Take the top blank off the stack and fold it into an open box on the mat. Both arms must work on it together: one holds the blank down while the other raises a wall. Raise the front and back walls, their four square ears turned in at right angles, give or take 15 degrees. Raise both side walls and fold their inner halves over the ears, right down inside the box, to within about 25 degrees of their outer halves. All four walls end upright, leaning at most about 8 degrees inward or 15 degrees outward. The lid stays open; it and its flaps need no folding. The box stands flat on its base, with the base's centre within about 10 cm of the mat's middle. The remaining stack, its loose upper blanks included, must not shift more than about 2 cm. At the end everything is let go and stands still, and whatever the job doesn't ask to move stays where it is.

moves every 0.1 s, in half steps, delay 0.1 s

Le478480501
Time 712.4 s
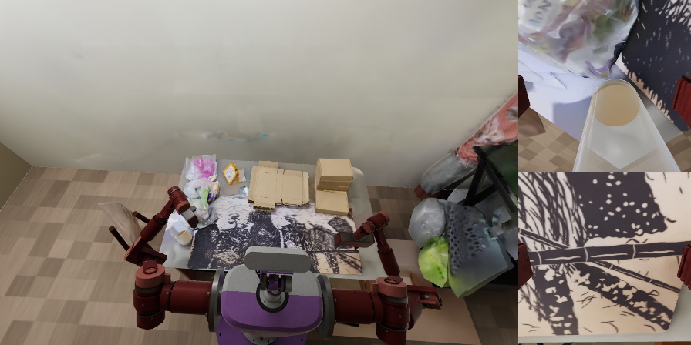C556 R616807343502600502600498495092e663780283 L413790373499600500567501426092e365771323

R506500498 Le454460499
R506500498 L494500500e446450499
R504500498 L494500500e452452499
L494500500
L494500500
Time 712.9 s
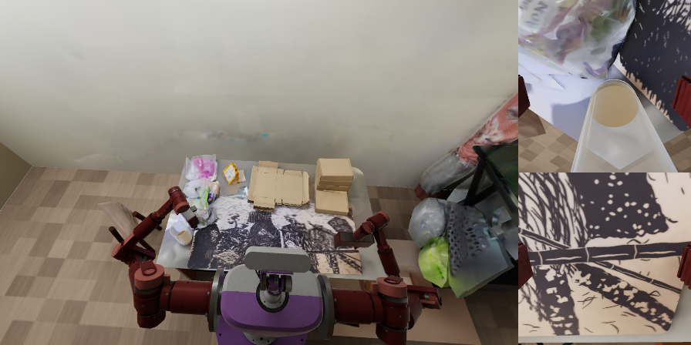C556 R616807343502600502600499495092e663780283 L413790373498600500567501426092e357763324

hold
hold
hold
hold
L506500504e498496504
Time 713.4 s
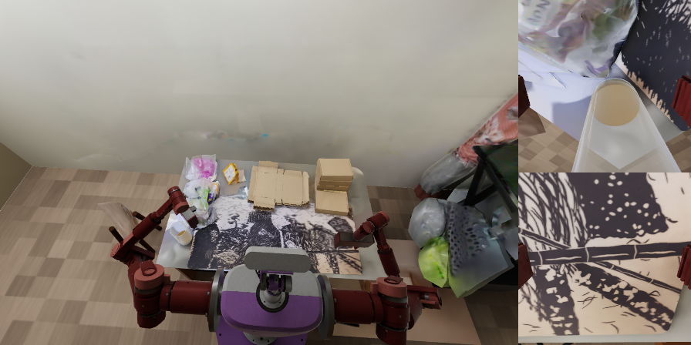C556 R616807343502600502600499495092e663780283 L413790372498600499567501426092e357762324

L523500515504504500500e507494516
L546500528510508499500e514488529
L568502538512512499500e522482543
L589500545516518499500e529476556
L605498550520520501500e538468564
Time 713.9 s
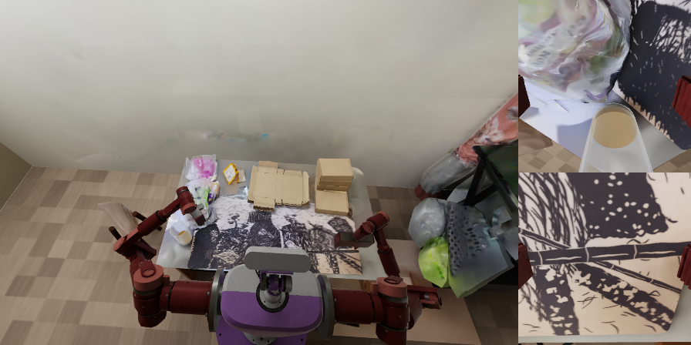C556 R616807343502600502600499495092e663780283 L424791378499600506562506421092e360759331

L617498552522522501500e544458572
L625498551524526503500e548448575
L627498547526530505500e552440577
L628500541526532505500e556432575
L622504535524532505500e560426571
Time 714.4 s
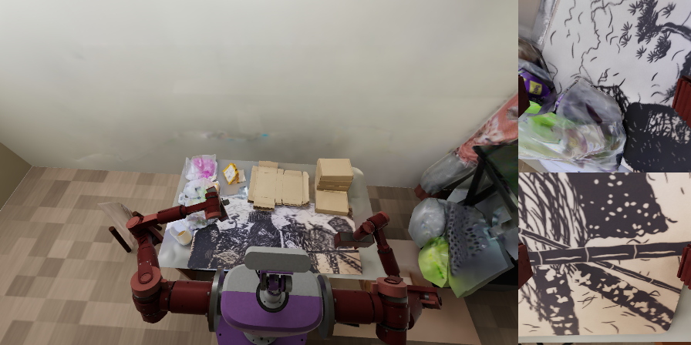C556 R616807343502600502600499495092e663780283 L456791391501596527542524412092e372747349

L612508532524532507500e560422565
L600512528525532511500e561418557
L583516523523530511500e561416549
L567518520521530511500e554418539
L549520521519528513500e550422531
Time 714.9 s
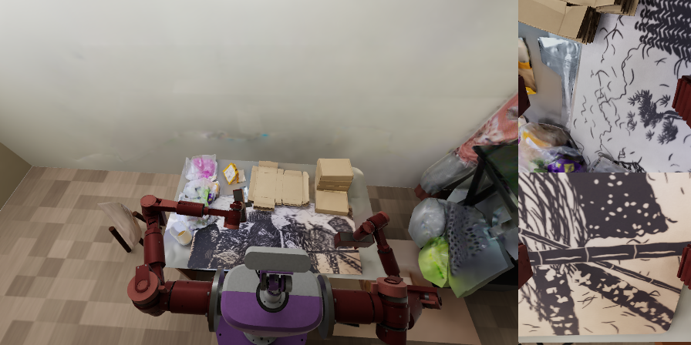C556 R616807343502600502600499495092e663780283 L483795398505589546513545412092e388727364

L535520520517522513500e547428525
L523520519513518511500e541438518
L513516517511516509500e531450512
L505512514508512508500e520464507
L500506508504506504500e512478503
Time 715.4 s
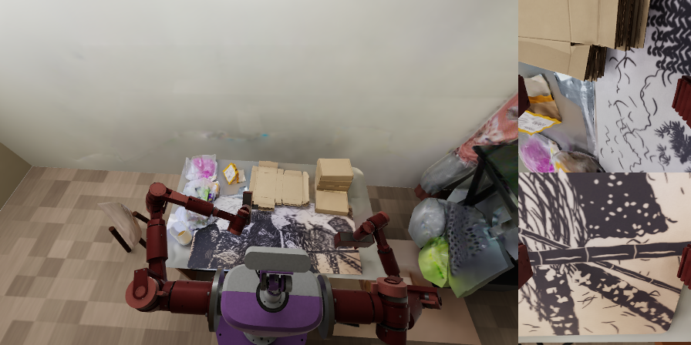C556 R616807343502600502600499495092e663780283 L490800402506583556492556418092e398712369

L500502504e504490502
hold
hold
hold
hold
R475490515502518504494 L498504500500500500460
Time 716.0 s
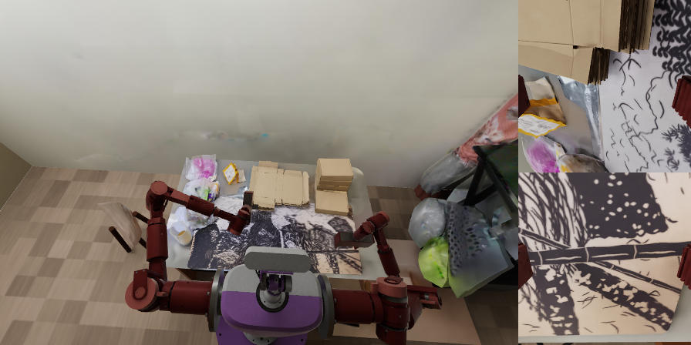C556 R616807343502600502600499495092e662780284 L490800403506582557490557418092e399709369

R448478533506536506494 L498508500500500500460
R422472546508546508488 L500518508500500500460
R413470553511554509489e442512579 L501526514500498500460
R401470558513560511484e438506582 L500524508500498500460
R397472562513564511487 L502518502500500500474e498528498
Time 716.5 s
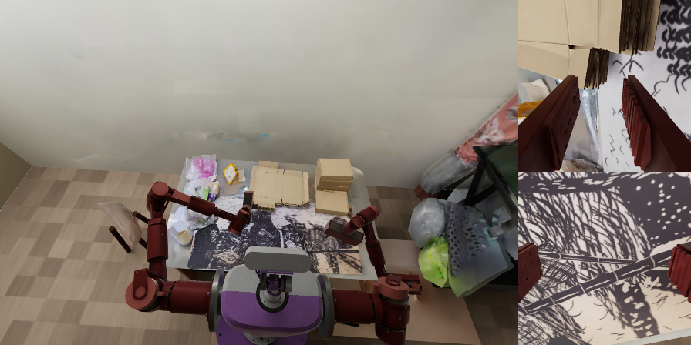C556 R600801353498600509589506455076e648785297 L490804405506582557491557419016e400711369

R386478566513570511483 L502514500500500500493e498530496
R382482567513572513486 L502516498
R380490567525564517486e412512535 L504514500
R380496569537558518490e430514510 L504514500
R386504566549550515491 L502512500
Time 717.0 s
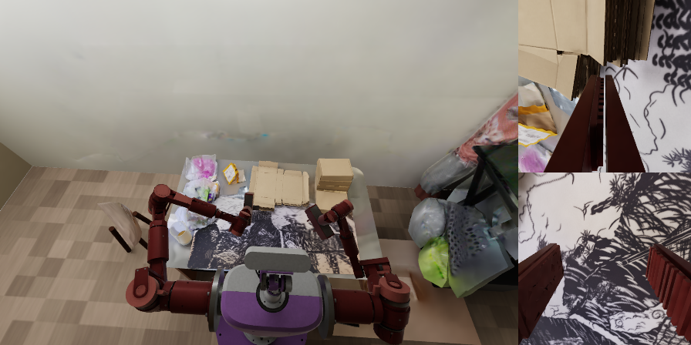C556 R570796371496596529542528414051e624789311 L491807405506582557491557419000e400716369

R387508562555544515494 L500510500
R397514554551538515493 L500508500
R407516549549536513494 L500506500e496520496
R420518541541530510494 Le494520496
R430516536535526508500
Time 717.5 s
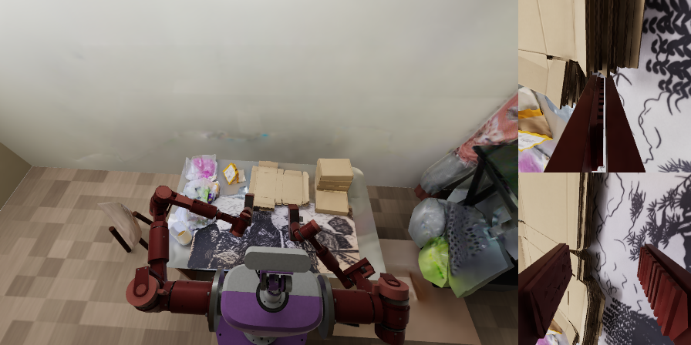C556 R544799387503572569502569428040e610796303 L492810404506582557491557418000e401718369

R461510520518514505500
R486504503
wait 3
L500502500
L500504500
L504502500
L506500500
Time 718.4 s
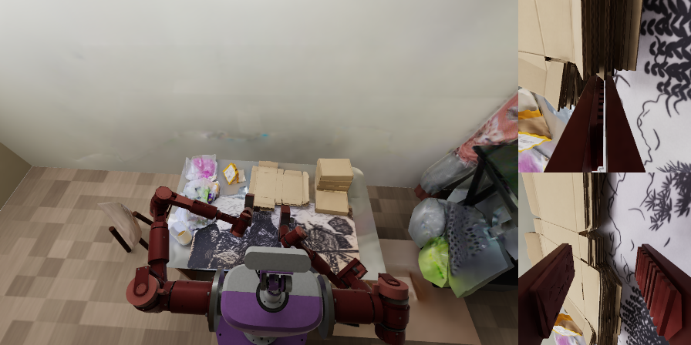C556 R537801390507565576494576436038e604797300 L492810405506582557491557418000e401720369

L512500499
L518500497
L512500497e508512500
L504502500e500512498
hold
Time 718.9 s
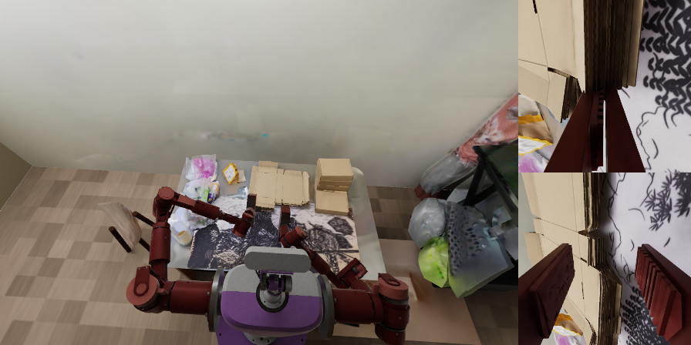C556 R537801390507565576494576436038e604797300 L494810404506582557491557419000e403721369

hold
hold
L488500501
L478498503
L484500503
L494500500
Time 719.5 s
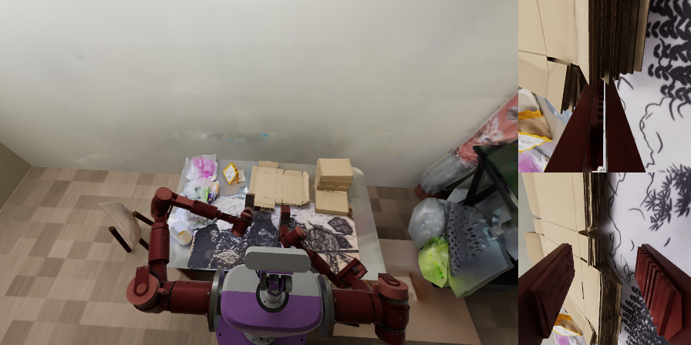C556 R537801390507565576494576436038e604797300 L492810405506582557492557419000e401721368

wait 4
L500502500
hold
L508502500
L518500499
L520500497
L518502497
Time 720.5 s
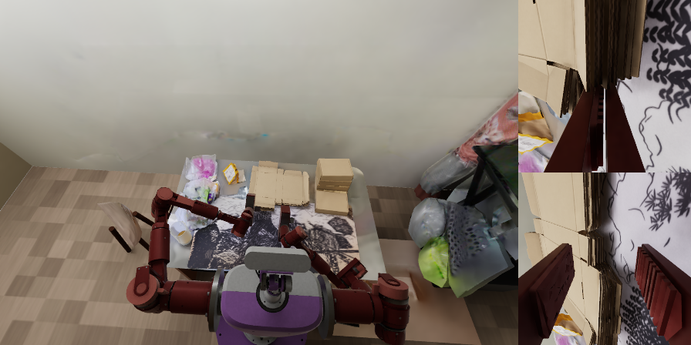C556 R537801390507565576494576436038e604797300 L493810405506582557491557419000e402721369

L510502499
Le500512498
Le496510498
hold
hold
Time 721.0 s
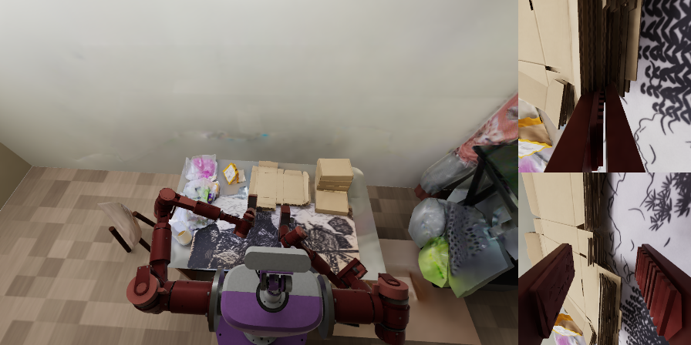C556 R537801390507565576494576436038e604797300 L496811404506582557491557418000e404723369

hold
R496504502500498500500 L508500500
R492510506500494500500 L518500497
R489516511500492500500 L522500497
R487518513500490500500 L522500497
R485518511500490500500 L524500497
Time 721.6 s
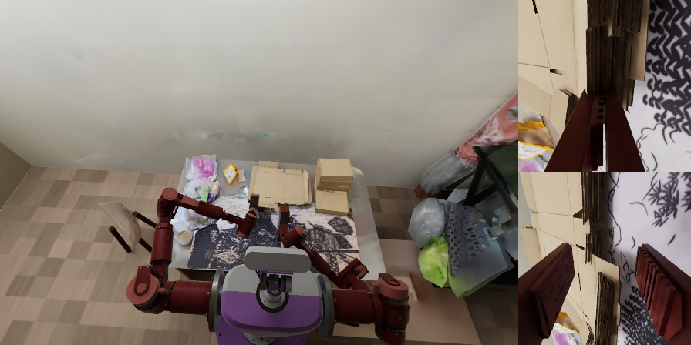C556 R535803392504564576496577436038e605797300 L498810404506582557490558419000e406723369

R487520513500490500500 L524500497
R489516511500490500500 L514500499
R490512509500492500500
R494508504 L494490500
L490480501
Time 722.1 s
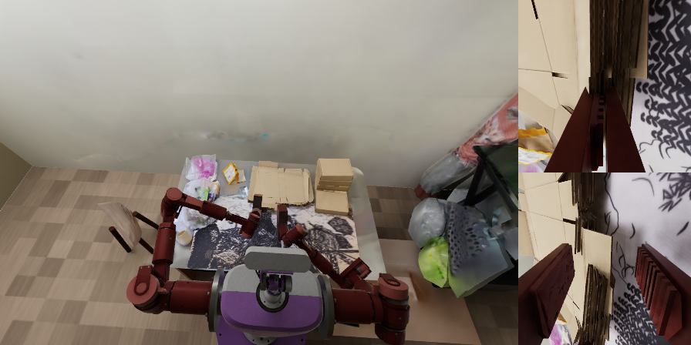C556 R532807394498564577502577436038e608797300 L502810404506582557491557419000e409722369

L468446502
L448412505
L464440508e456478496
L488482505e486502497
hold
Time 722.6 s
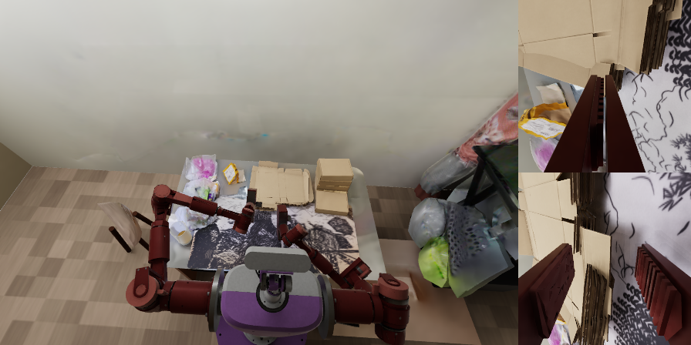C556 R532807394498564577502577436038e608797300 L495797405506582557491558419000e401716369

hold
hold
L498504498496498500500e498498500
L485512491490492495500e486496499
L471522484481484489500e468494494
L457532474473474483500e453492491
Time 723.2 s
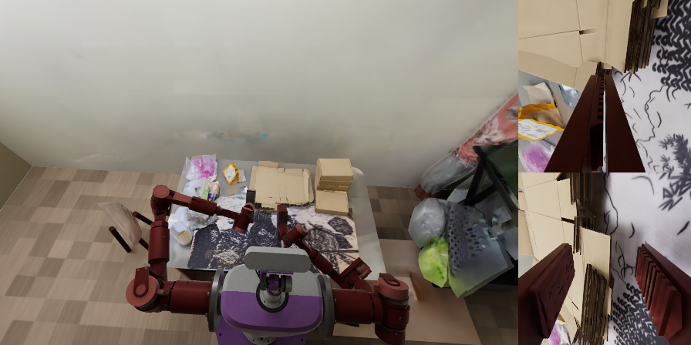C556 R532807394498564577502577436038e608797300 L493800403506585553496553415000e399717368

L450536463467466480500e441488487
L445532455461460476500e431486482
L449526447456452470500e423486476
L457514442454446467500e418486470
L465502440452442465500e416486465
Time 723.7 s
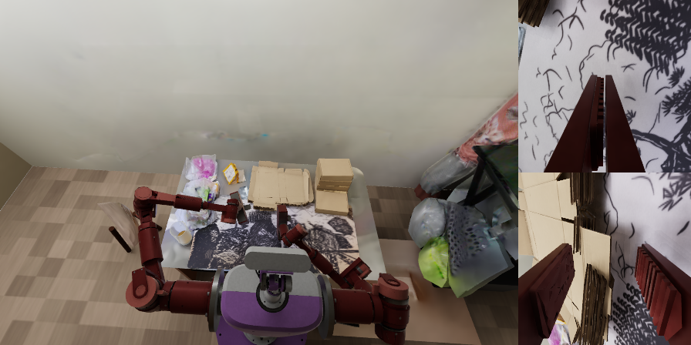C556 R532807394498564577502577436038e608797300 L480808391513596523538517409000e382714364

L475490443452438465500e418486461
L485476449454438465500e421486456
L494464458456438464500e425488454
L498456470458440466500e431490452
L501452480460446468500e439492453
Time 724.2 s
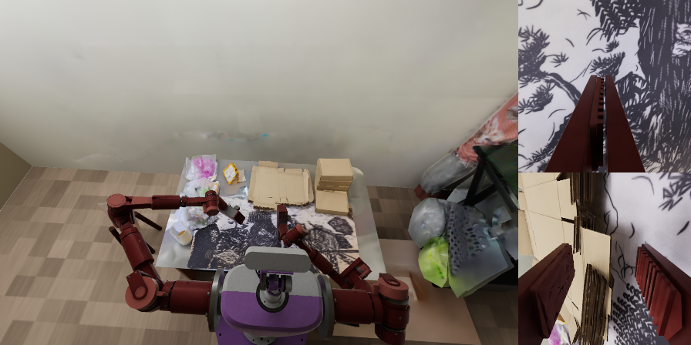C556 R532807394498564577502577436038e608797300 L476803377540592496577465448000e363711354

L503452490466452472500e448492457
L504458496473460477500e458494464
L502466500481472483500e470496472
L500480502489484491500e481498483
L500492500496492496500e492500492
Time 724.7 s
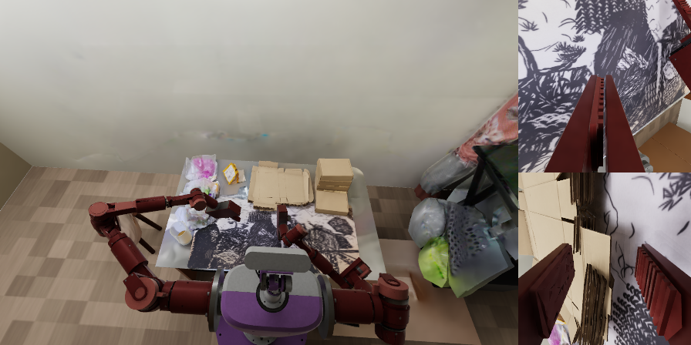C556 R532807394498564577502577436038e608797300 L477792375560580492579440489000e352709345

hold
hold
hold
hold
R504506508500502500500
R509514516500506500500
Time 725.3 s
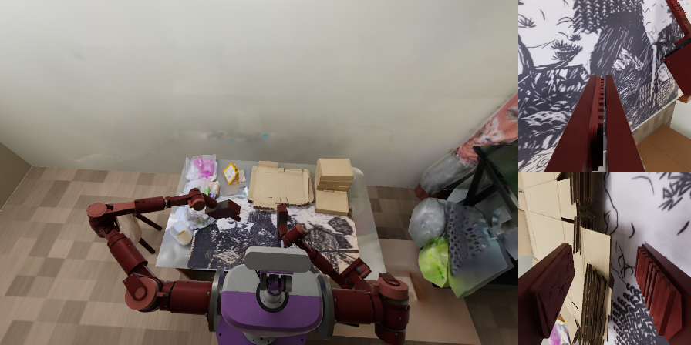C556 R532807394498564577502577436038e608797301 L478792375561579493578439491000e351709344

R505520524
R501520526
R499512526
R499508526
R499502524
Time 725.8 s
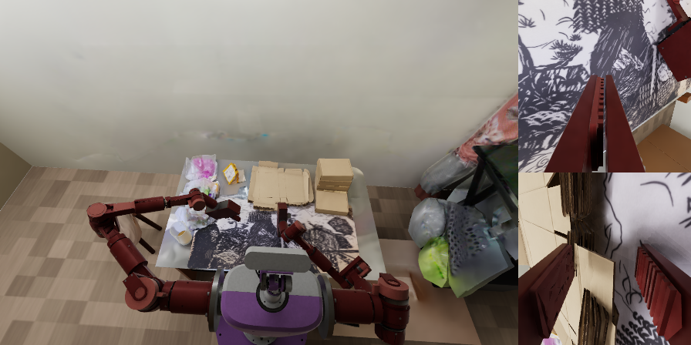C556 R533812401500564577501577436038e608796302 L478792375561579493578439491000e351709344

R501500518
R500492508500500500489
R500486498500498500489
R500484496500500500481
R500484498500500500484
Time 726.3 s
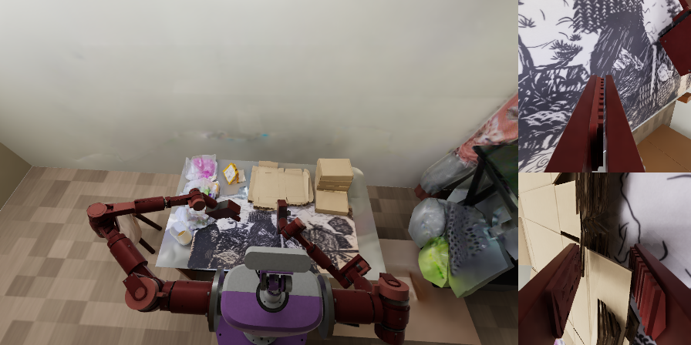C556 R533810403499564576501576436024e608796304 L478792375561579493578439491000e351709344

R500486500500500500481
R500490500500500500485
R500494498
hold
hold
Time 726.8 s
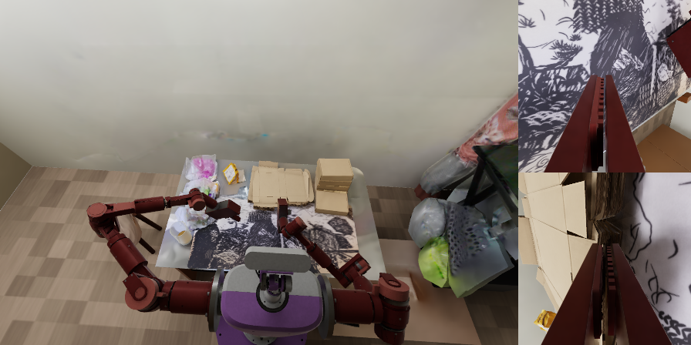C556 R533807403500564577501577436002e607795306 L478792375561579493578439491000e351709344

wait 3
R498486504496500500500
R498472508492500500500
R498468496486500501500
R495474480482500501500
R492482468484498501500 Le498516496
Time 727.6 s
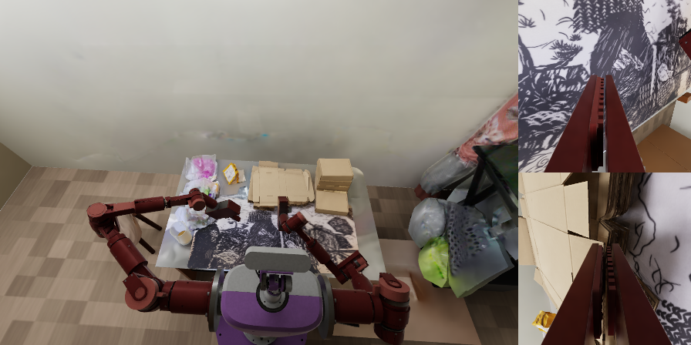C556 R533803402500570571501571430002e604793309 L478792375561579493578439491000e351709344

R492486462488496501500 Le498520496
R490494457486496499500
R487498453486494499500
R483498453484488501500
R483498453482482499500
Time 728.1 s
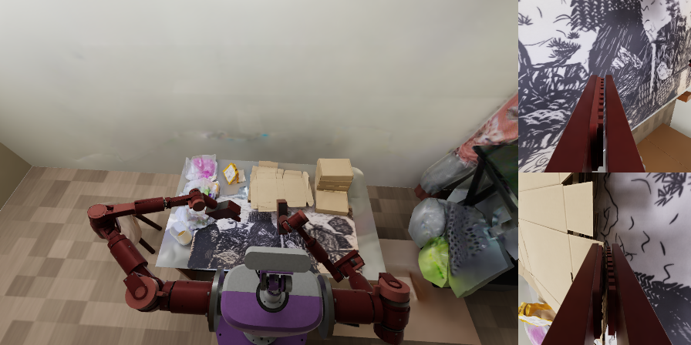C556 R531801392497579561505561421002e600792311 L478791374561579493578438491000e350711343

R491498454482476497500
R499498454480472497500 Le498520496
R514498459478464495500 Le498522494
R524498465478458493500
R534498472477452491500
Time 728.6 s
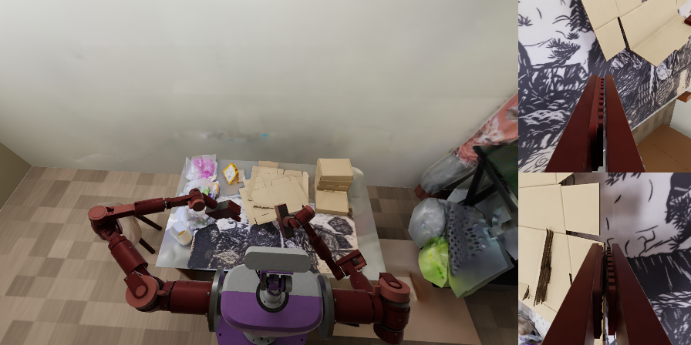C556 R530801379486590542530544416002e601791313 L478791374561579493578438491000e350713343

R539498478477448489500
R547498483477448487500
R551498483479448485500
R553498485481448481500 L531500484e515520513
R553500487483450479500 L562502468e534522530
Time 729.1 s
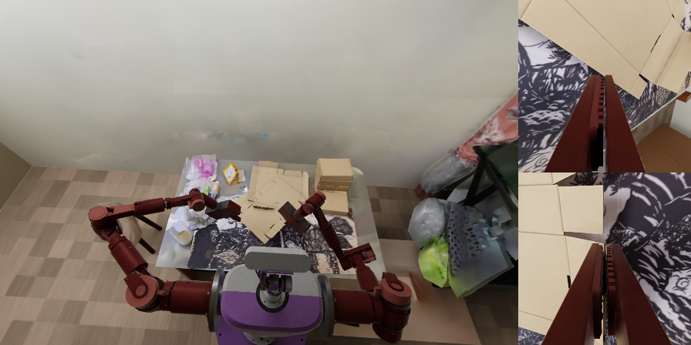C556 R542801373484598515573522435002e611785322 L479791375561579493578439491000e351714344

R547502487487454479500 L586506455
R541502486489456479500 L595506451
R535506484491460478500 L595512451
R533510482493466480500 L593516451
R531512480495470482500 L582522457e568540536
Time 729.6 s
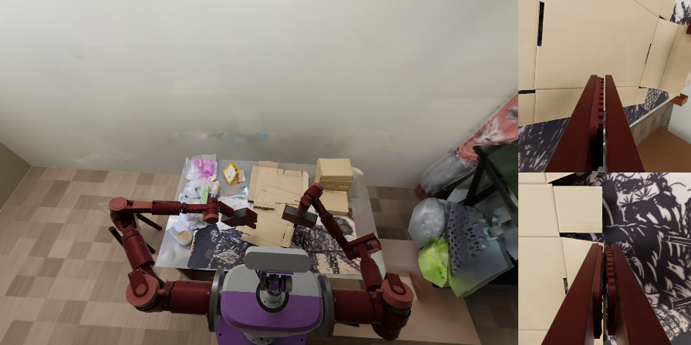C556 R553802369501600500595500469002e616778331 L500793364561579494579439492000e365718354

R529510482495472484500 L570526462e561550525
R523508485497478486500 L552530469
R519506487499484488500 L539532478
R508514492497490484500e495486516 L519538489
R496520498497498478500e475484521 L508544496
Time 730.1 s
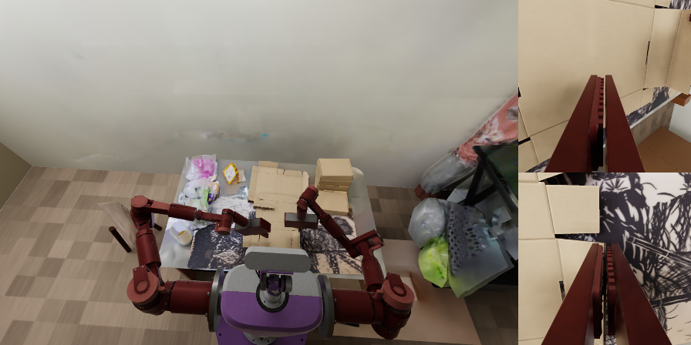C556 R559805365515599498598485489002e618775333 L515800356561579493578439491000e378727360

R492518502499500478500 L502552498e501550486
R492514500499500480500 L500558498e501556482
R494506500499500490500 L500552496
L500540498
L500526500
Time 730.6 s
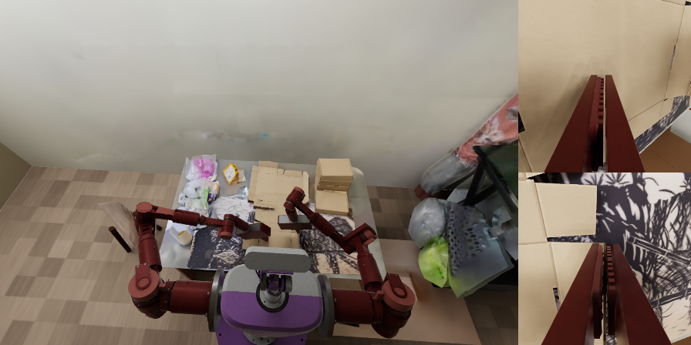C556 R558808365529596497595471491002e612773337 L515813355561579493578439492000e379736358

L500520500
L500514500e499524490
L500510500e497526488
L502508498
L500504500
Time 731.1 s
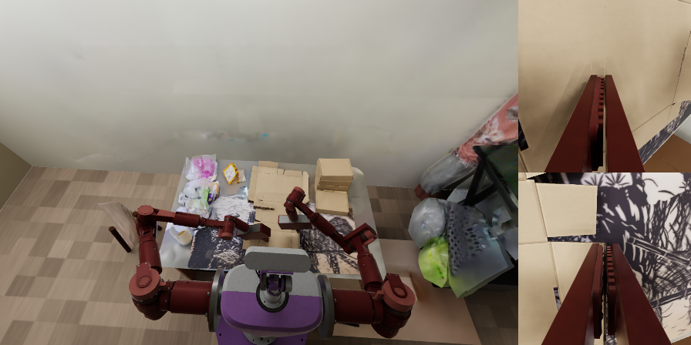C556 R558808365529596497595470491002e612772337 L516816356562578493578438491000e379740356

hold
hold
hold
R498494500500500494500
R494488500497500488500
R494492500500500492500
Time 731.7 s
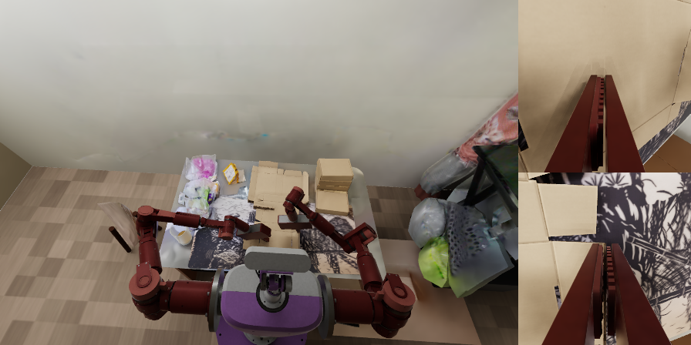C556 R558807365532595497594468491002e612772338 L516816356562578493578437491000e379741356

R498496502
R500500500500500500516
R500500500500500500516
R500500500500500500507
hold
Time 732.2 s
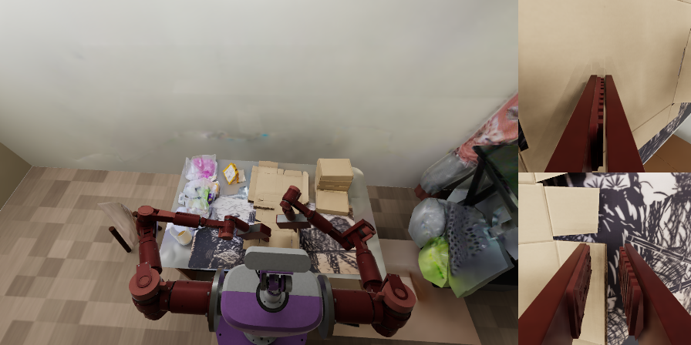C556 R557806365534594497594466490017e611769340 L516816356562578493578437491000e379741356

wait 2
R504498532500500506500
R506498564501500512500
R526524537504500538484
R542550496507500562484
R535538484502502538500e583558415
